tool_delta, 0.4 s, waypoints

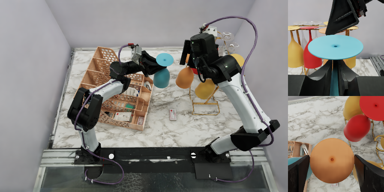R 216 591 514, 8 50 86, 99 6 -13, 76. L 85 618 502, 93 -36 2, 1 -2 -100, 11. Camera 973, 0 88 48, 100 0 0

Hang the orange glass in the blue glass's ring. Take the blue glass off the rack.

R518505511498505502460 L500500500500500500489
